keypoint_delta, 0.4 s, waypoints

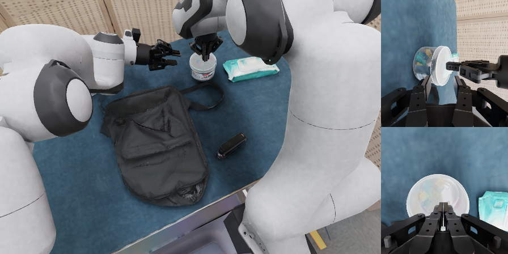R 51 714 696, 1 100 0, 97 -1 26, 1. L -69 691 667, 88 40 24, 39 -91 10, 36. Camera 805, -1 88 47, 100 1 0

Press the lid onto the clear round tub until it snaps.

R498509498505499501496500498 L498500498500500500499500499
